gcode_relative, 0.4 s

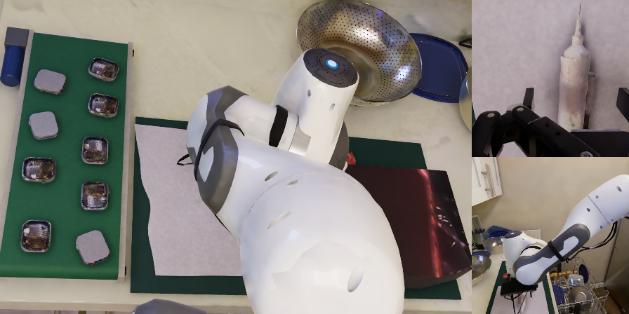R 551 -318 38, 0 0 -100, 100 -7 0, 84. Camera 145 -9 859, 49 -30 -82, -16 -96 25

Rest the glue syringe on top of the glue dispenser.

G91 G1 X-0.9 Y0.5 Z-9.2 A0.1 B0.1 C-0.5 S23.9
